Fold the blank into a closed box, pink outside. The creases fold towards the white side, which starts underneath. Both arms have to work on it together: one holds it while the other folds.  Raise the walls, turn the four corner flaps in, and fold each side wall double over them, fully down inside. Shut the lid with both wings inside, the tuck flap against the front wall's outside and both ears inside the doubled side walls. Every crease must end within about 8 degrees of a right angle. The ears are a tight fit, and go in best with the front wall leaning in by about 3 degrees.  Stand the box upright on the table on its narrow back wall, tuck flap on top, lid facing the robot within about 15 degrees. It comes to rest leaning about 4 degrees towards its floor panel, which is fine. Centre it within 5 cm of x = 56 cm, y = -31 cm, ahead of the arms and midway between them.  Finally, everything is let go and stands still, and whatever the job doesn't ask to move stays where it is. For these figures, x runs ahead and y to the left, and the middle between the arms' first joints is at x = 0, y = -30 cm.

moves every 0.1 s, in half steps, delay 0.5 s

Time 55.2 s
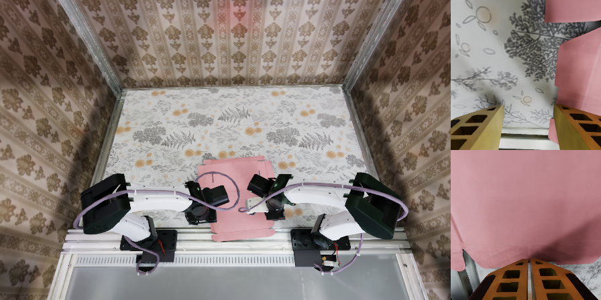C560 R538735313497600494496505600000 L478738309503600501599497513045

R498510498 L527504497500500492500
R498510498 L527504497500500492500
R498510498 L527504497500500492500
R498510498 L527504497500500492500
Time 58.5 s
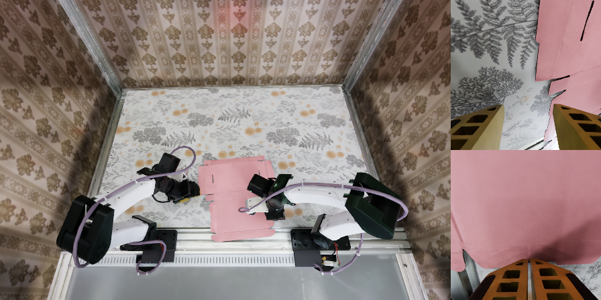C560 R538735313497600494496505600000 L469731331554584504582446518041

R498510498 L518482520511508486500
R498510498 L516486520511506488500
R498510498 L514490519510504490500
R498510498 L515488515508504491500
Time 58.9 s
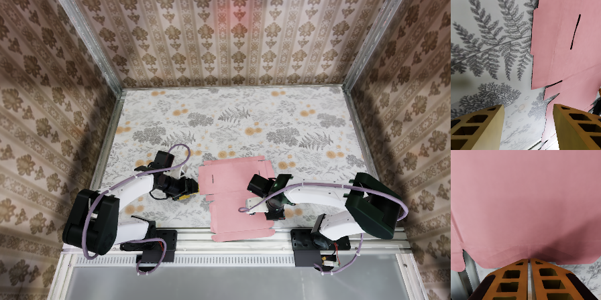C560 R538735313497600494496505600000 L469731333561579504578439516041

R498510498 L514488511508502491500
R498510498 L513488509506502493500
R498510498 L513488509506502493500
R498510498 L513486509506502493500
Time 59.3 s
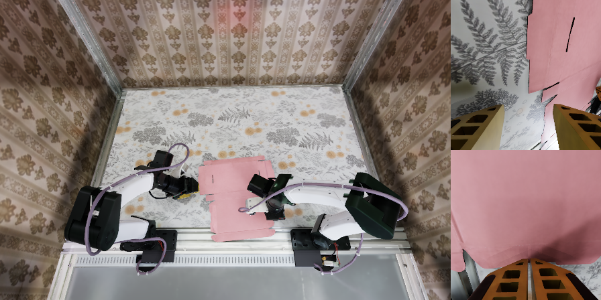C560 R538735313497600494496505600000 L470731334563578504577437513041

R498510498 L513486509506502493500
R498510498 L511488506504502493500
R498510498 L509488506503502495500
R498510498 L505492505
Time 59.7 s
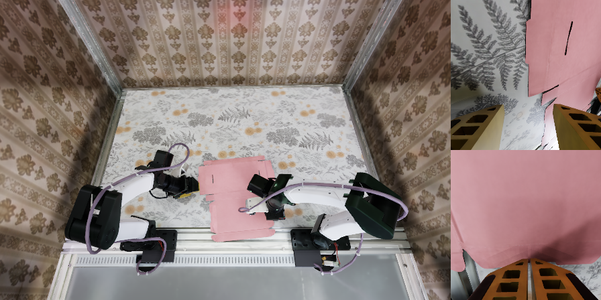C560 R538735313497600494496505600000 L470731335563578505577437513041

R498510498 L503494505
R498510498 L501494504
R498510498 L501494504
R498510498 L501496504
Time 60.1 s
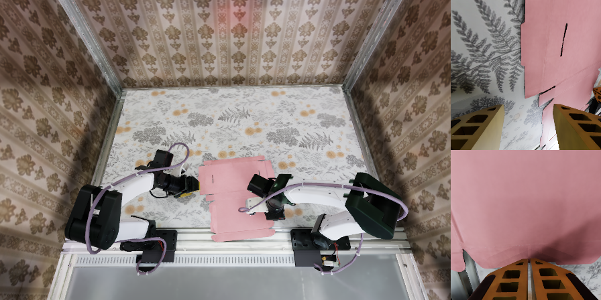C560 R538735313497600494496505600000 L471730335565576506575435512041

R498510498 L501496504
R498510498 L501496504
R498510498 L501496504
R498510498 L501496504
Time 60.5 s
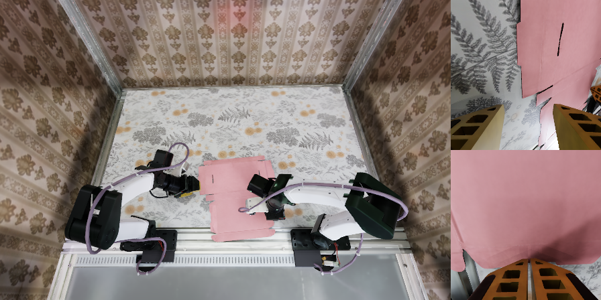C560 R538735313497600494496505600000 L471730335565575506575434511041

R498510498 L501496504
R498510498 L499496504
R498510498 L500498502
R498510498
R498510498
R498510498
R498510498 L500500490505514507460
R498510498 L500498480510528512460
R498510498 L500498469515540517482
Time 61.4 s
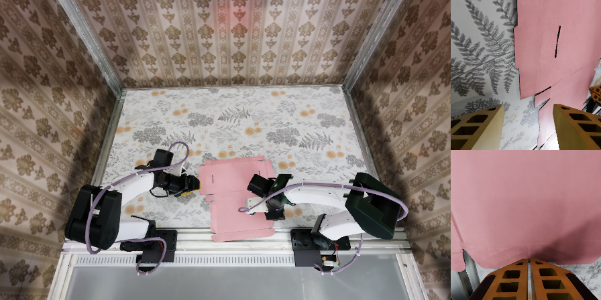C560 R538735313497600494496505600000 L471729336566575506575434511041

R498510498 L493504462514544523500
R498510498 L486510456512546529500
R498510498 L482512456512546531500
R498510498 L481512455514548531500
R498510498 L479512455514548531500
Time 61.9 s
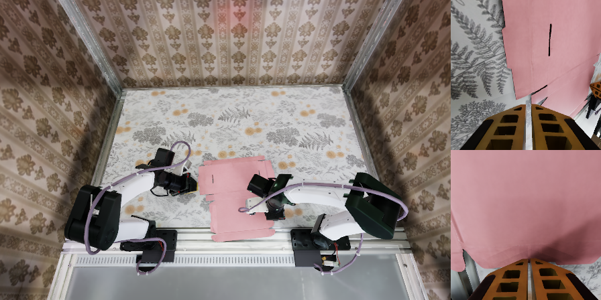C560 R538735313497600494496505600000 L474727335566575504575434499000

R498510498 L478512457514548531500
R498510498 L478510459514546531500
R498510498 L476510458516546532500
R498510498 L475508460516546534500
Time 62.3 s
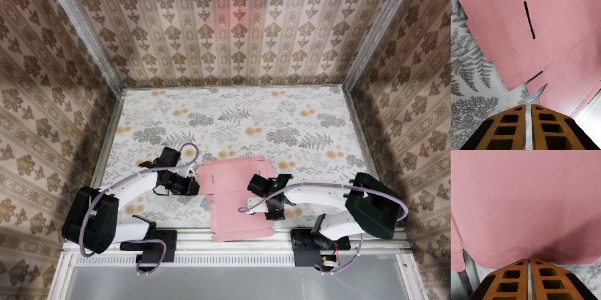C560 R538735313497600494496505600000 L475726329558581496577444471000

R498510498 L477514463516546534500
R498510498 L480518465516546534500
R498510498 L482522468515544536500
R498510498 L482524468515544536500
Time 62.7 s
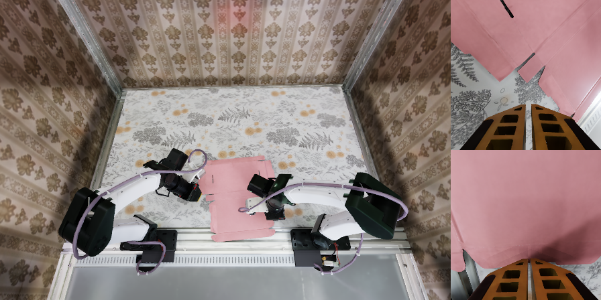C560 R538735313497600494496506600000 L476726324550586492573453450000

R498510498 L483526472515542536500
R498510498 L481528474515542538500
R498510498 L479528475515542538500
R498510498 L480526478517542536500
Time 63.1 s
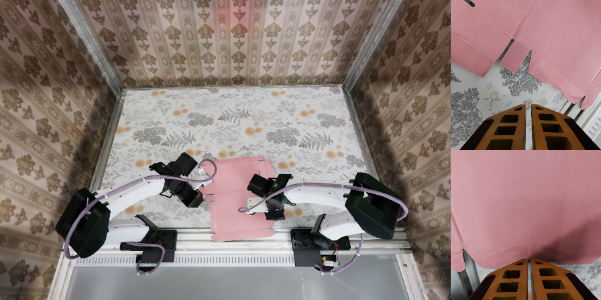C560 R538735313497600494496506600000 L478727318538592489561466429000

R498510498 L480526480519542537500
R498510498 L480526480519542538500
R498510498 L479526482519542538500
R498510498 L477524485521540537500
